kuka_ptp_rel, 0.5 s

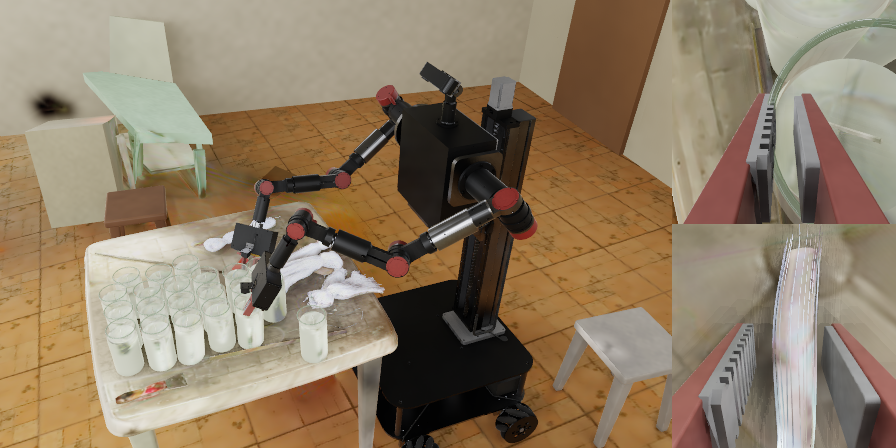R joints 147 -100 -73 -39 9 71 -54, 623 -131 18, 40 44 -81, 73 -68 -1, 28. L joints -145 -105 118 -54 -5 81 -20, 682 181 144, 48 -10 -87, -22 -98 -1, 8. Camera 875 1408 1265, -29 -77 -56, -94 35 0

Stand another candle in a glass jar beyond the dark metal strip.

R: PTP_REL {A1 3.52, A2 -5.97, A3 -2.67, A4 -12.02, A5 -6.77, A6 9.35, A7 14.80}
R: GRIP(27.6)
L: PTP_REL {A1 -3.17, A2 0.50, A3 -0.99, A4 -5.54, A5 -1.51, A6 8.09, A7 0.40}
L: GRIP(0.0)
